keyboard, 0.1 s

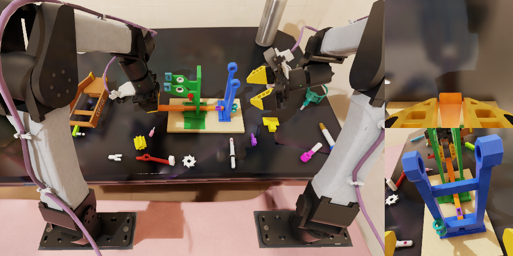R 174 422 428, -94 34 3, 9 15 98, 93. L -120 509 439, 19 98 1, -1 -1 100, 17. Camera 547, 0 82 57, 100 0 0

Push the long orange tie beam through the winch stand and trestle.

R> x1 L> x17
